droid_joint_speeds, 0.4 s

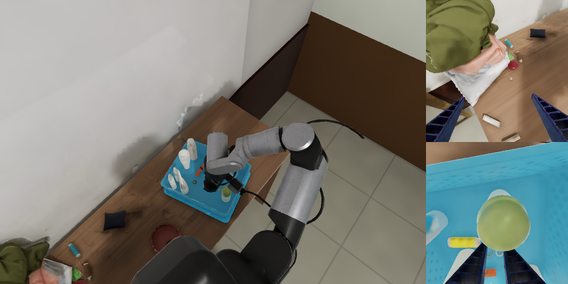R joints -93 -94 101 -119 87 -60 -57, 307 -326 39, -3 -1 -100, -20 98 0, 25. L joints 65 51 68 -131 125 53 137, 245 402 204, 73 -35 -59, -43 -90 0, 103. Camera 25 -61 1063, 37 -34 -87, -70 -71 -2

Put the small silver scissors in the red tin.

[0.02, 0.02, 0.01, 0.01, 0.03, 0.03, 0.01, 0.77, 0.00, 0.00, 0.00, 0.00, 0.00, 0.00, 0.00, 0.00]
